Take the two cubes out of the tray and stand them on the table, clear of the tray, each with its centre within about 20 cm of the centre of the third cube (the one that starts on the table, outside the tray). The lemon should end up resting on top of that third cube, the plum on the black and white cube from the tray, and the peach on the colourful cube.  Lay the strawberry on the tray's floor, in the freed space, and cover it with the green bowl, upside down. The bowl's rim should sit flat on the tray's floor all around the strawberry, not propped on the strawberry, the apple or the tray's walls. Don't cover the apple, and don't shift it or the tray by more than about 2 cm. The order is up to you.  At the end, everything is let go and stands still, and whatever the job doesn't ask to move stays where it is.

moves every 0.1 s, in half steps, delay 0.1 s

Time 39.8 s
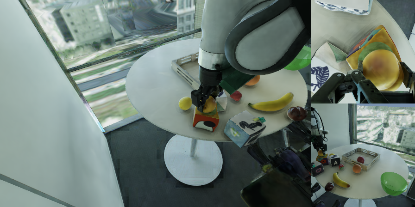C544 R535600349500600500419500441058e608458297

hold
hold
R500500500500500500524
R500500500500500500524
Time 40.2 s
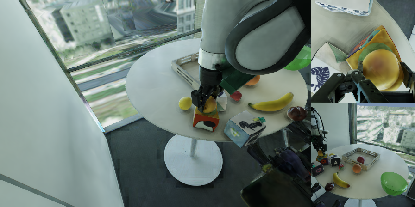C544 R535600349500600500419500441058e608458297

R500500500500500500524
R500500500500500500518
R498500501500500500510
hold
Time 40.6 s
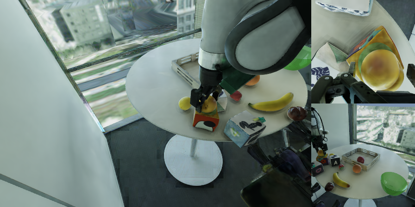C544 R535600348500600500419500441081e608458297

hold
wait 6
R503478498
R506458494
R503428498
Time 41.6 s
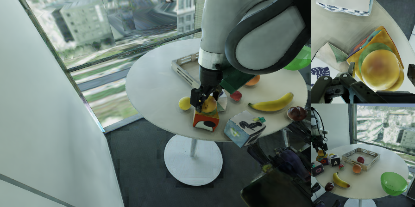C544 R535600349501600500419501441082e608457296

R498406501
R474418527
R449438552
R427482584495498503500
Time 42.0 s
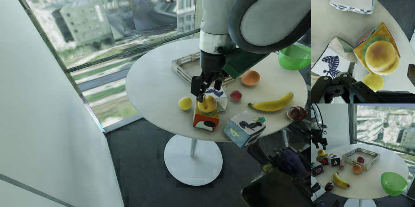C544 R535588351502600503419503442082e612455292

R412522609493498504500
R417566613492498502500
R424596609493498500500
R444608581495498499500
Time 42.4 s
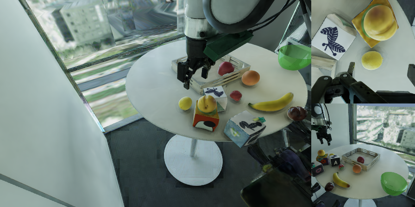C544 R525585363500600502418501442082e607458298

R456604555
R472580531
R480554517
R486532511
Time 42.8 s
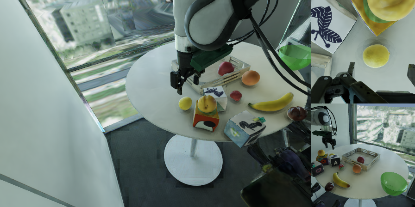C544 R522598370502600500418501442082e600466309

R487518510
R487512510
R487512510
R487512510
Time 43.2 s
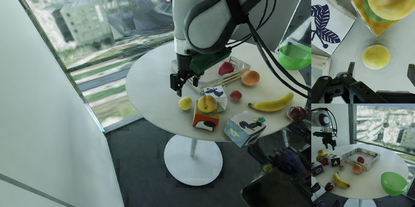C544 R521599370502600500418501442082e599467310

R491514508
R492514507
R496510505
R498504504
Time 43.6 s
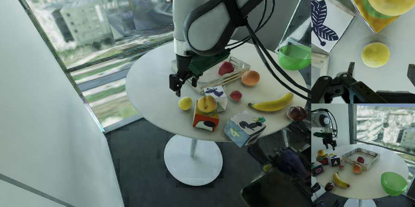C544 R520601371500600500418500442082e598468310

hold
hold
hold
hold
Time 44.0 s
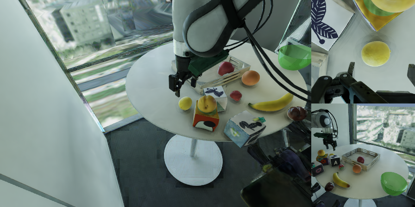C544 R520601371500600500419500442082e598469311

hold
R502498496
hold
R502498496
hold
hold
R503498498
R503498498
R503498498
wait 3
R499522503
R497544507
R495568508
R491586508
R487590510
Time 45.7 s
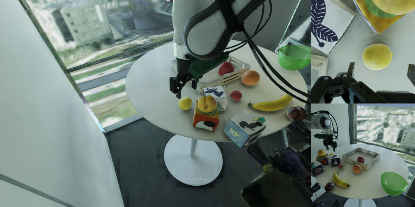C544 R521605371501600500419501442082e597470312

R486588511
R485570514
R483556515
R484542512
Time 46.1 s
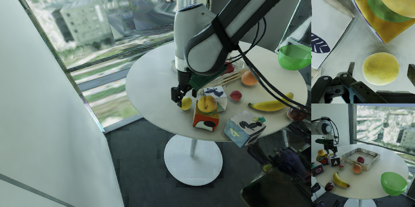C544 R521616370501600499419500441082e593474316

R487536510
R487528510
R487522510
R487516510
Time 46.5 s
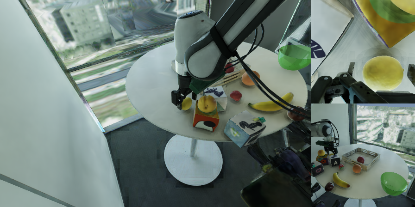C544 R522619370501600499419500441082e592476317

R487514510
R487514510504500502460
R488512507501502502460
R490510506501502502460
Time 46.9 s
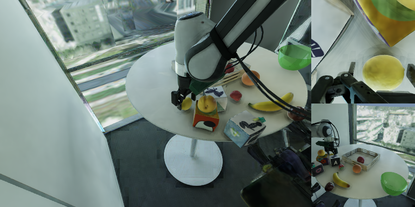C544 R521620371501600500419500441075e592477317

R493506504501502502460
R497504502500500500460
R499504498500500500460
R501504497500500500460
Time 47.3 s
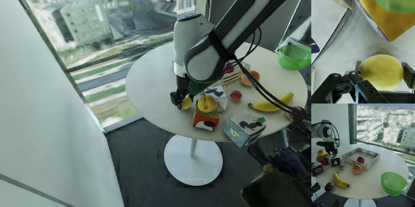C544 R520621372500600500419500441064e591478318

R501504497
R501504497
R501504497
R501504497
R501504497
R501504497
R501504497
R501504497
R501504497
R501504497
R501504497
R501504497
R504482495
R508460490
R508416490
R508372490
R512326488
R516298481
